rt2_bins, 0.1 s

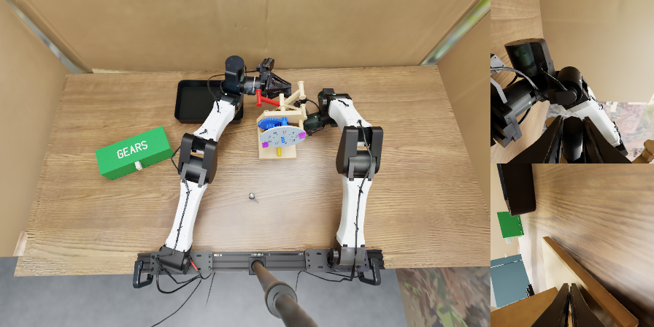R 470 -112 23, -4 86 -50, 3 -50 -86, 0. L 539 -102 192, -9 -100 0, 1 0 100, 18. Camera 33 34 893, 33 1 -94, -1 -100 -1

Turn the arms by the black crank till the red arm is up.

0 128 128 128 128 128 128 254 128 127 130 128 128 128 220
